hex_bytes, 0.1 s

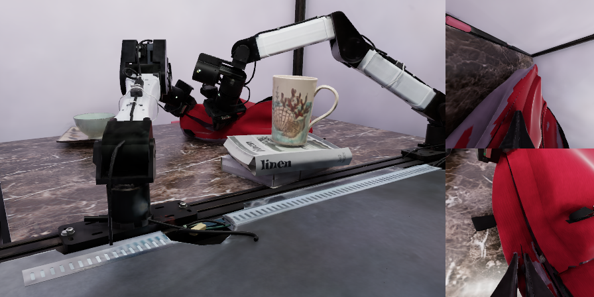R -15 221 1090, -23 80 56, 85 -11 51, 11. L -89 183 1269, 57 35 75, 49 -87 4, 0. Camera 269, 0 25 97, 100 1 0

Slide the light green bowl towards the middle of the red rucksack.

8008027FA7FE7F87FDFD2800800800800800800FFF
